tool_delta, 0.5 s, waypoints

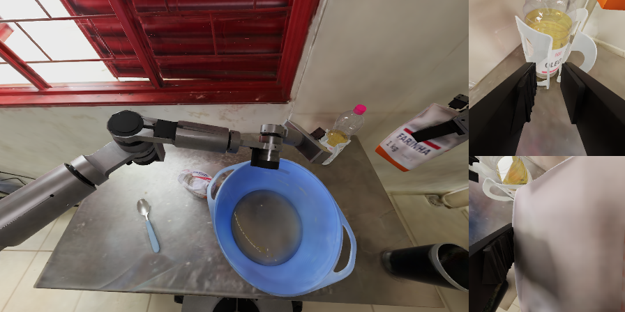R 514 332 288, -17 94 28, 86 0 52, 58. L 283 453 327, 70 64 31, 47 -8 -88, 26. Base. Head 3 57. Camera 579, -2 84 54, 100 2 0

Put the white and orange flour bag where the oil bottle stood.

R500500500500500500460 L507500467500500500540 B500500500 E500500
